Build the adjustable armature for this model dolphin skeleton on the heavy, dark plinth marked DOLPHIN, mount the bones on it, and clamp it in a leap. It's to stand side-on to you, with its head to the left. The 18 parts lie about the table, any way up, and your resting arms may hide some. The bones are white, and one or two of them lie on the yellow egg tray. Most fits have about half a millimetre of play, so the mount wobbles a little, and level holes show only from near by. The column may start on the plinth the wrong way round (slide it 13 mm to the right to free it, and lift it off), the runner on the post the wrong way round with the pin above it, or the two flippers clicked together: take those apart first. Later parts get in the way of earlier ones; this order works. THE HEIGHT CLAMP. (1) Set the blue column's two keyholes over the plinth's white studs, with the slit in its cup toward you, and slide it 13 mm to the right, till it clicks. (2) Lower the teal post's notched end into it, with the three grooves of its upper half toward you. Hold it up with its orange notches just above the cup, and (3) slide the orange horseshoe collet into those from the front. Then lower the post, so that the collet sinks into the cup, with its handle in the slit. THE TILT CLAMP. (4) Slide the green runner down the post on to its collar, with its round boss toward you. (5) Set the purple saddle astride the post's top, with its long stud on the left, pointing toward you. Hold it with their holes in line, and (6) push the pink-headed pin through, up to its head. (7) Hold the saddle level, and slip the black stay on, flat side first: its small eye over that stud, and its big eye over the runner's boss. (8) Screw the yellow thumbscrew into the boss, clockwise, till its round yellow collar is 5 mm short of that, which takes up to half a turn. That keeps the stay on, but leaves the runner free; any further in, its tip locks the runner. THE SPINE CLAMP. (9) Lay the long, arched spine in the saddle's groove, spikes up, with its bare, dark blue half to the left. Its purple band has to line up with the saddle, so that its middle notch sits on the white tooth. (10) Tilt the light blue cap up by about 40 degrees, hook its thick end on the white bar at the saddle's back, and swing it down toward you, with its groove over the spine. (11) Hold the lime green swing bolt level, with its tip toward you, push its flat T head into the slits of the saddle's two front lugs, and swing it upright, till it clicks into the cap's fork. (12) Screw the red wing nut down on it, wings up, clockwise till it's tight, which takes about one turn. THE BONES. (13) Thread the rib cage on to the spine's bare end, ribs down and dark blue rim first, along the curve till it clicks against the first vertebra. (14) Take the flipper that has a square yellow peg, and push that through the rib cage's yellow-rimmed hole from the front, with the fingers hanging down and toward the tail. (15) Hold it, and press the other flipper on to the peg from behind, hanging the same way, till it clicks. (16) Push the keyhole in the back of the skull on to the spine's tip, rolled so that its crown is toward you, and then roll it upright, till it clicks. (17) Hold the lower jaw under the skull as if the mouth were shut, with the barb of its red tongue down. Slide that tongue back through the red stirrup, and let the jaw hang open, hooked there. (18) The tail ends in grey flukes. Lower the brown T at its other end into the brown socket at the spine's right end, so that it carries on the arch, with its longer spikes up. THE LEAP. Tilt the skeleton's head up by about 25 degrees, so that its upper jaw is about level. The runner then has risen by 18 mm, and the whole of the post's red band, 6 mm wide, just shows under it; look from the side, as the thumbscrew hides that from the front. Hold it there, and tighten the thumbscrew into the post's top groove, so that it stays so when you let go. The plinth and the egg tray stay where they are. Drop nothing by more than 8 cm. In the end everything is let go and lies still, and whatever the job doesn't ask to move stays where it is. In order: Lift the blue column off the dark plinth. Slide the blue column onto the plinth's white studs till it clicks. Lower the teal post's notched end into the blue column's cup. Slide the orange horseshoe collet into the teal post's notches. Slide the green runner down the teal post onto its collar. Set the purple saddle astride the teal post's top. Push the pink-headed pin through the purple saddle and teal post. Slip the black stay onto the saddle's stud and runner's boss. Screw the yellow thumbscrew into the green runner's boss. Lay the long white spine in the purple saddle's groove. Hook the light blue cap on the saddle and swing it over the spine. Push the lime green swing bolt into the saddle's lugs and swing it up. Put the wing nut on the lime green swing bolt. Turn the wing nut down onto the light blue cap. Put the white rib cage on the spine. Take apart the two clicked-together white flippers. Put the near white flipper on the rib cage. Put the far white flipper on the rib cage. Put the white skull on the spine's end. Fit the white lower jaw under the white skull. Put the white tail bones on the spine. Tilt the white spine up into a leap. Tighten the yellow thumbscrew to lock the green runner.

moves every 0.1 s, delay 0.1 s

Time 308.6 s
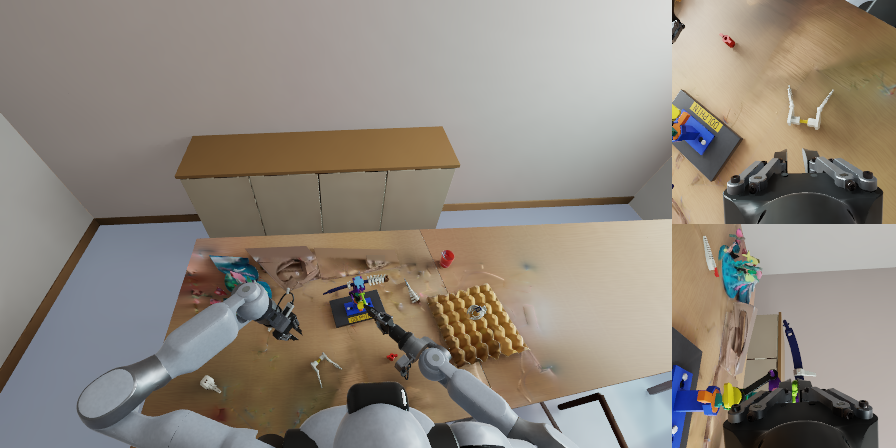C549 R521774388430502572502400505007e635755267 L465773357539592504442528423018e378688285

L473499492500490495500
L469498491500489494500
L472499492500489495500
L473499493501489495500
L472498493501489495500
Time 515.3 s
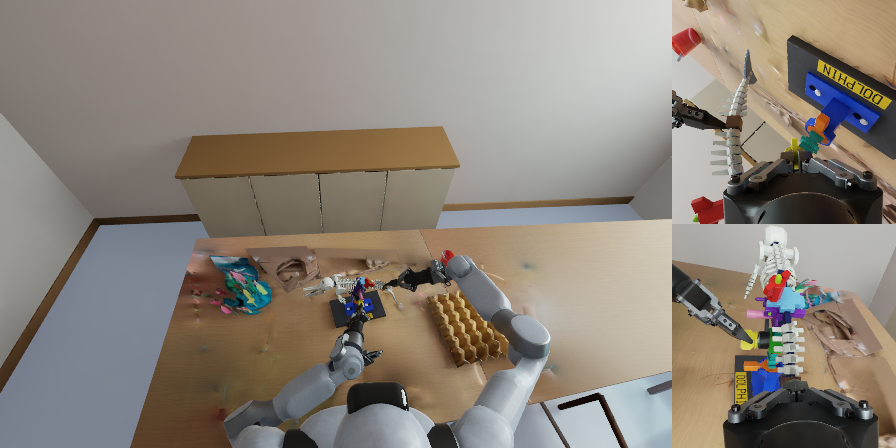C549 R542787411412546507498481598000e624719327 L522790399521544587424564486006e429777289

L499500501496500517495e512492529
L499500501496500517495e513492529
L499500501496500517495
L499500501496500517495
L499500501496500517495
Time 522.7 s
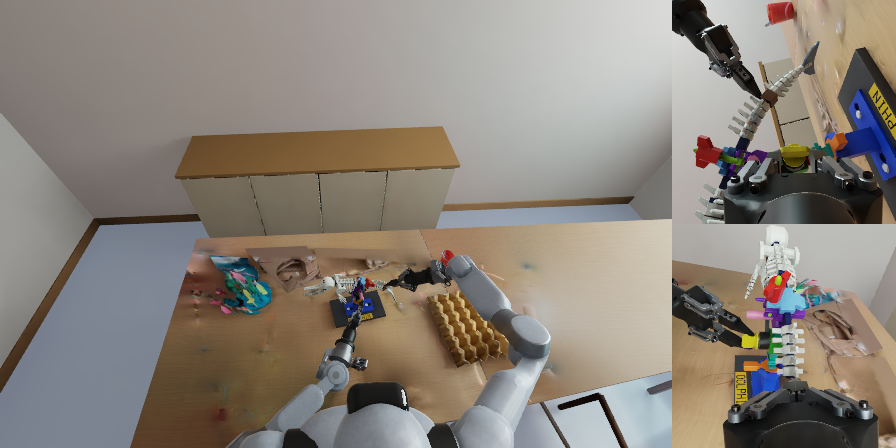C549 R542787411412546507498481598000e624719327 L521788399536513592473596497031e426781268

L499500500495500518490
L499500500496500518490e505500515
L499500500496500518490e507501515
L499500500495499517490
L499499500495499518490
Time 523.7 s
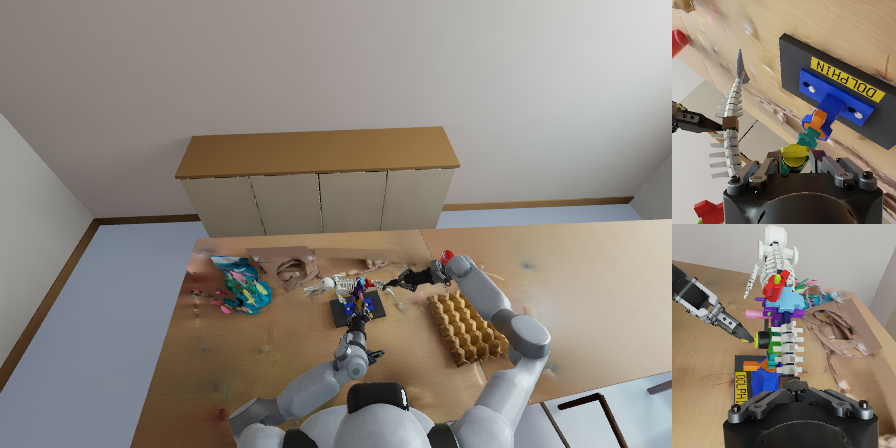C549 R542787411412546507498481598000e624719327 L521790399516546587420558484031e432778291

L499500501495499518490
L498500501495500518490
L498500502496500518490
L498500502496499518490
L498500502498499511490
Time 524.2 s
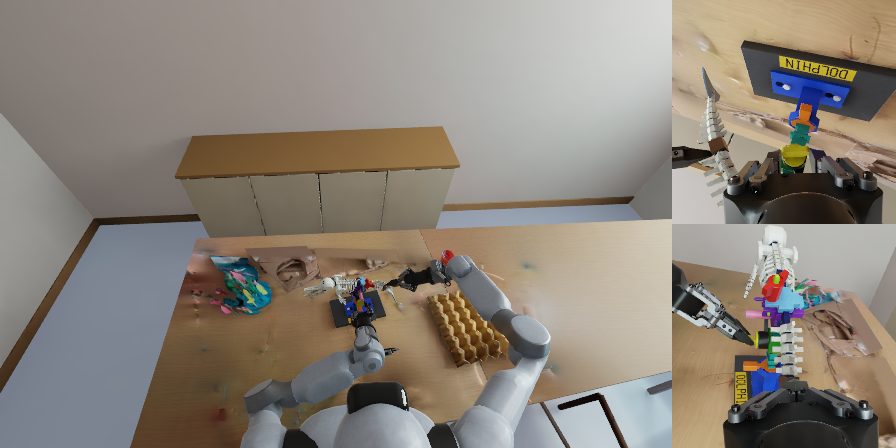C549 R542787411412546507498481598000e624719327 L521791399499555583406527481031e440775302

L499500501499499503490
hold
hold
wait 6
L499500500500500500517
L499500500500500500517
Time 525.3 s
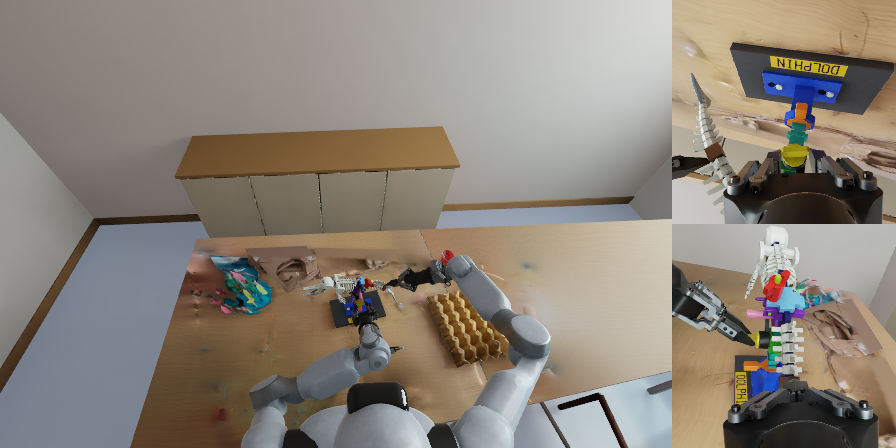C549 R542787411412546507498481598000e624719327 L521791399495556583404521480031e443774305

L499500500500500500516
L501500500500500500505
hold
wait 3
L501497495503501492500
L502495490505501484500
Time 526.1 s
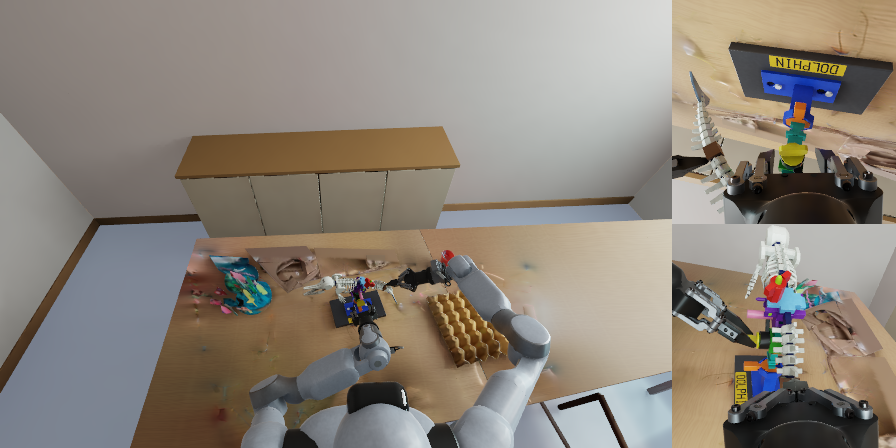C549 R542787411412546507498481598000e624719327 L521790399496556583405523480047e442774304

L498496488505500482500
L499495489505500481500
L497497492505500481500
L496499494505500481500
L496501496505500482500
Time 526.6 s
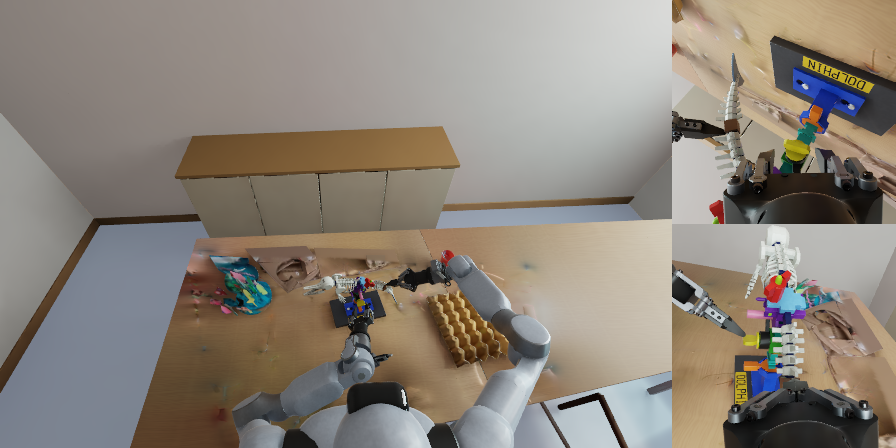C549 R542787411412546507498481598000e624719327 L522787395514546588418555485047e431777292

L496502497504499482500
L496503498504499481500
L496503499505499481500
L495505500505499482500
L496506500504499482500
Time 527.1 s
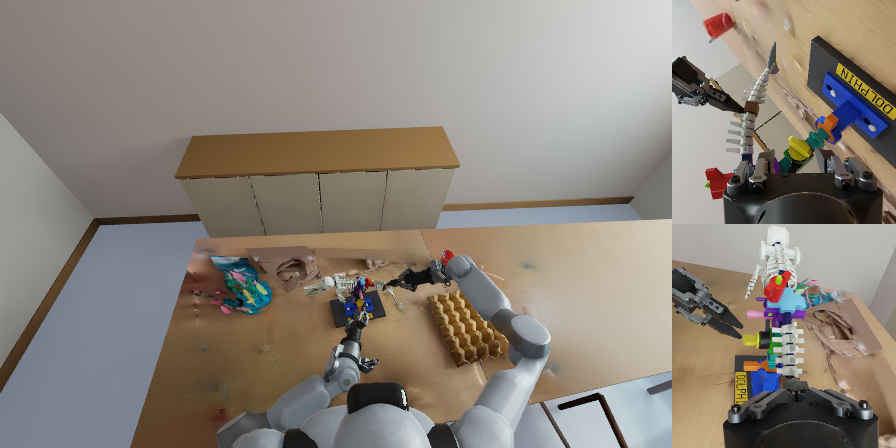C549 R542787411412546507498481598000e624719327 L521786394528530591442581491047e424778278

L495506501504499482500
L495506501504499482500e510509463
L494507501504499483500e517511461
L495508500504498482500
L495507501504498482500
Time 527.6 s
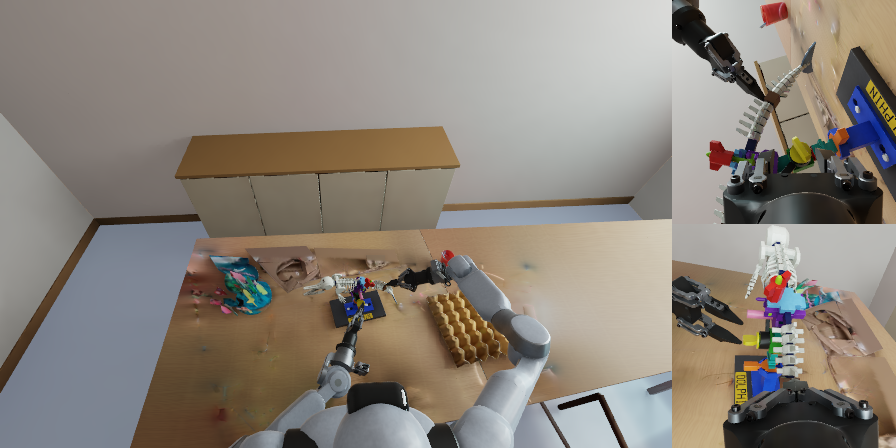C549 R542787411412546507498481598000e624719327 L521785394535508593476597501047e427782262

L497507501503499482500
L498506501504499482500e522507479
L498506501504498482500e524507482
L497509501503498481500
L497507502504499482500
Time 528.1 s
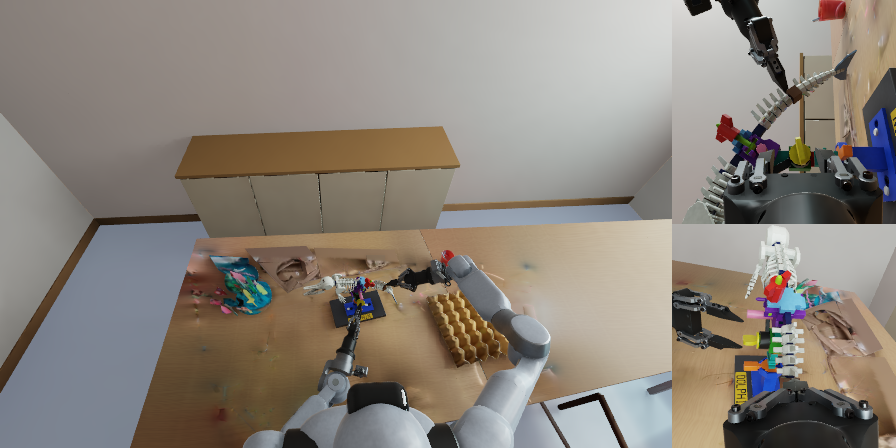C549 R542787411412546507498481598000e624719327 L520785394534490594507599508047e435784254

L498507501501499490500
L498506501e499500502
Le495499504
hold
hold
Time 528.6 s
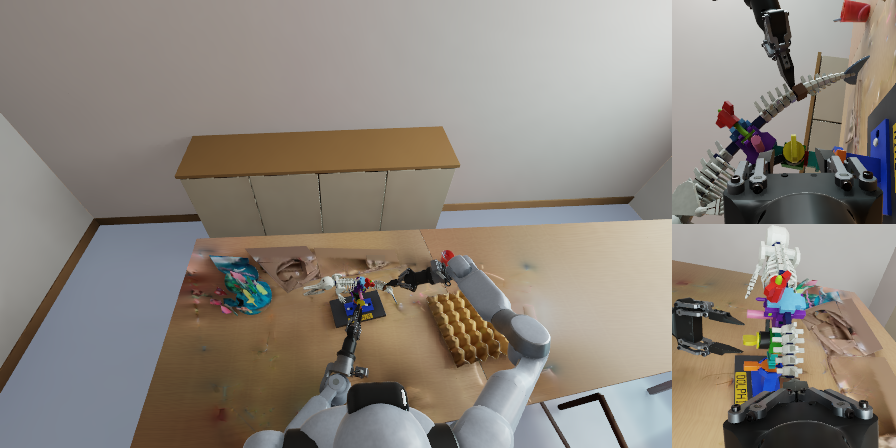C549 R542787411412546507498481598000e624719327 L519787394531485594519598509047e439785253

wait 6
L501500504
L502500507
L502500508
L502501506500500500500e497500511
L502501506e496500512
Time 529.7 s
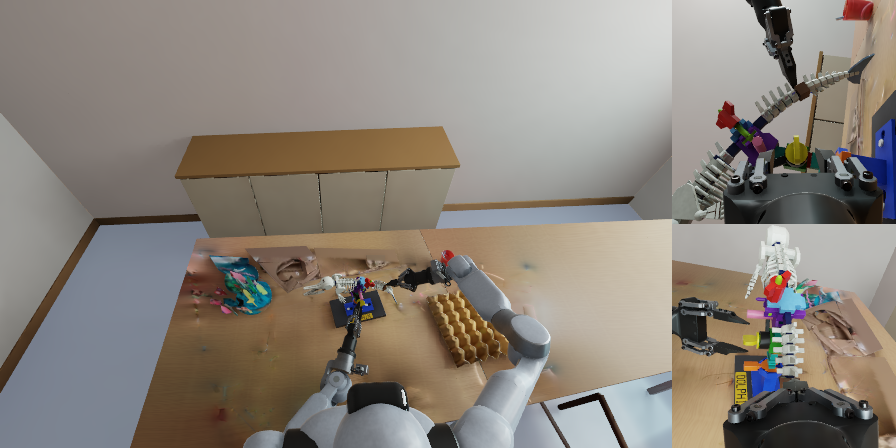C549 R542787411412546507498481598000e624719327 L519786397531484594519598510047e439786256

L502502505
L502501506
L502501506
L502501504500500499460
L501502501500500500460e498500505
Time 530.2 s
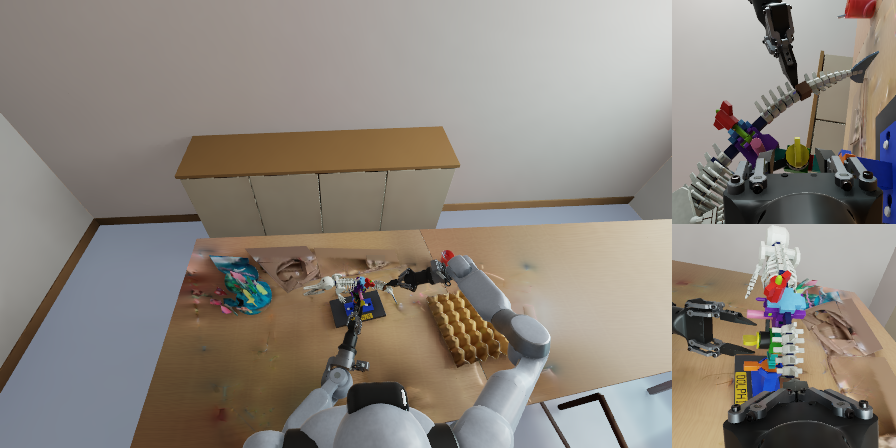C549 R542787411412546507498481598000e624719327 L520786399531484594519598510042e439786259

L501502500500500500464e497499504
L500501500500500500483
L500500500500500500495
L500500500500500500495
L500500500500500500495
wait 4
L500500500499500508495
L500501501497499515495
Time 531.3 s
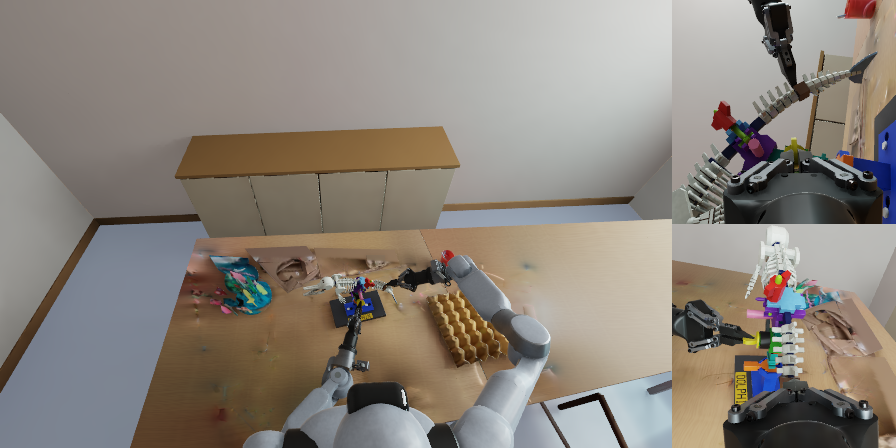C549 R542787411412546507498481598000e624719327 L520787400531485594517598510005e437785261

L500500501496499517495
L500500500496500517495
L499500500496500517495
L499500500495500517495e495498503
L499500500495500517495e501500500
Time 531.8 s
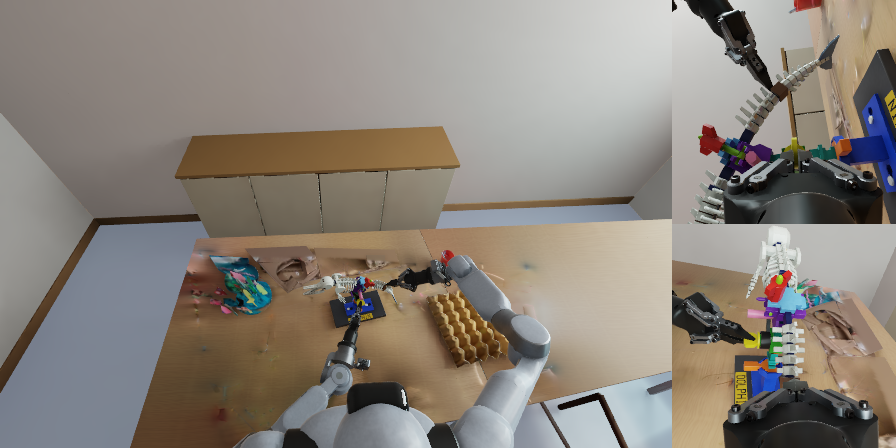C549 R542787411412546507498481598000e624719327 L521787400533501595486599504005e430783267

L498499500495499516495
L499499500496499516495
L498499500496500517495
L500500500500500500495
L500500500500500500495
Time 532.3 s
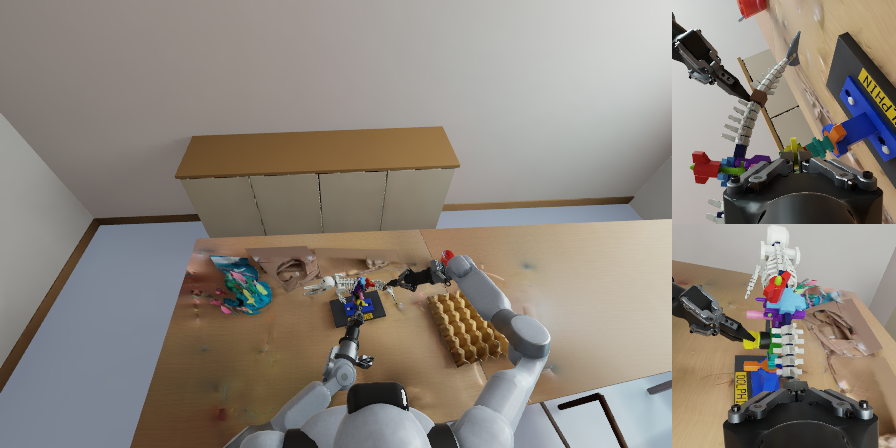C549 R542787411412546507498481598000e624719327 L522788400530516594461592497006e429782271

L499503499499500505495
hold
hold
hold
hold
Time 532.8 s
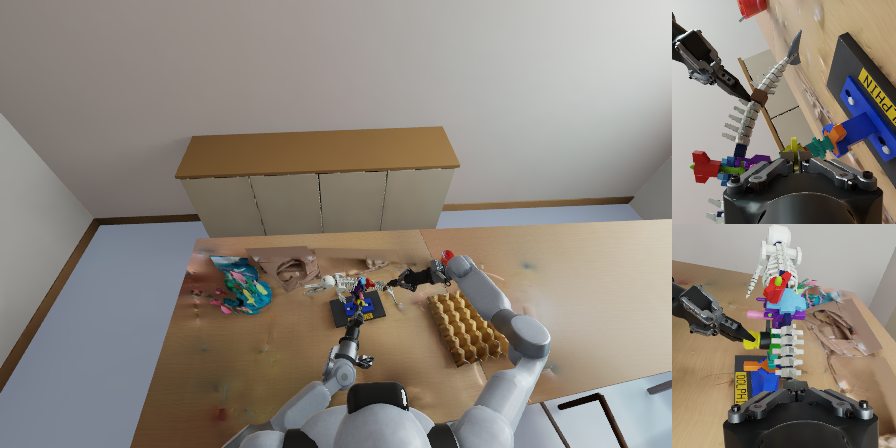C549 R542787411412546507498481598000e624719327 L522788400530517594459591497006e428781271

L499500500500500500514
L499500500500500500510
L500500500500500500508
hold
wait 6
R509495500 L497498489
